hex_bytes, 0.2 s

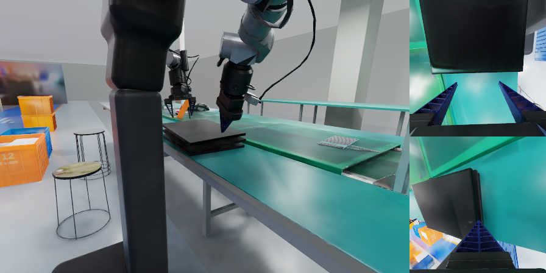R 67 143 716, -7 88 46, 35 46 -82, 0. L -117 131 1060, 14 97 -19, -89 4 -46, 102. Camera 232, 0 23 97, 100 0 0

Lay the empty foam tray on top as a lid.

8067F97F8800800800FFF8057F77F5800800800010
